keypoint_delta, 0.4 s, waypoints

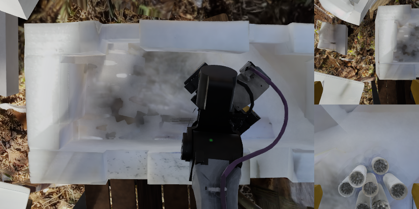R 111 802 -53, 28 91 30, 71 2 -71, 92. L -313 480 -167, -2 88 48, 100 1 1, 93. Camera 869, -3 99 -10, 100 3 0

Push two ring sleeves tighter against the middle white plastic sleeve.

R499530496501503498504498489 L500500500
